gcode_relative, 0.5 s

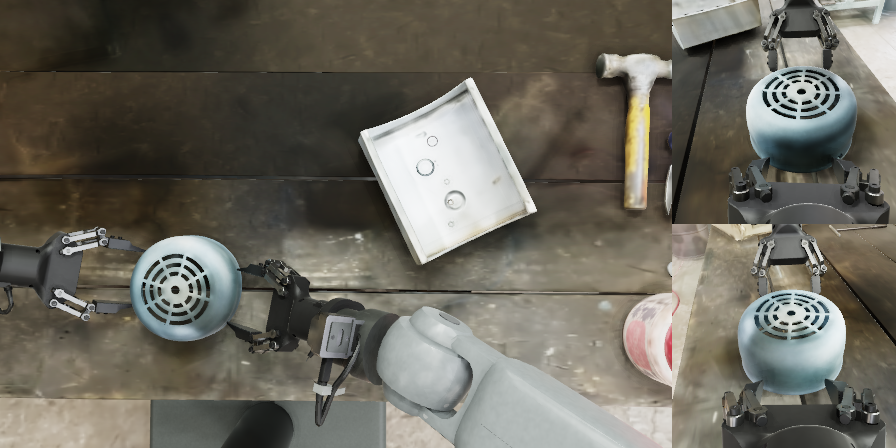R 351 -54 24, 13 75 -64, 98 -18 -1, 71. L 376 80 22, -12 -75 -65, -99 17 0, 71. Camera 415 -213 804, 4 4 -100, 0 -100 -4

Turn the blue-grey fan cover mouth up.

T1 G91 G1 X-0.9 Y-2.4 Z45.9 A0.2 B-15.8 C0.7 S70.6
T2 G91 G1 X-0.5 Y-1.2 Z46.3 A-2.8 B-15.1 C0.3 S70.5
